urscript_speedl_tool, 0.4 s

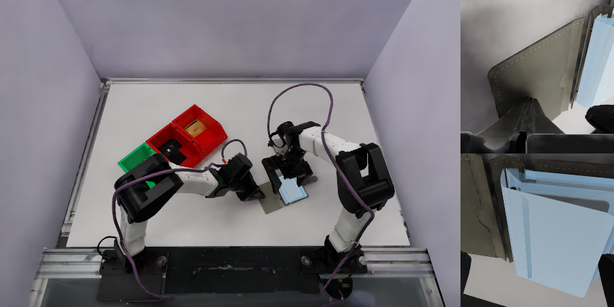R 194 911 409, -13 99 -8, 92 15 36, 86. L 109 935 388, 62 74 26, 68 -67 29, 0. Camera 948, 0 86 51, 100 0 0

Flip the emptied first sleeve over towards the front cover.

speedl(in_tool([0.002, -0.017, -0.043, 0.43, 0.01, -0.01]), a=5) # right
rq_move(0) # right
speedl(in_tool([-0.001, 0.000, 0.000, 0.00, 0.00, 0.00]), a=5) # left
rq_move(253) # left
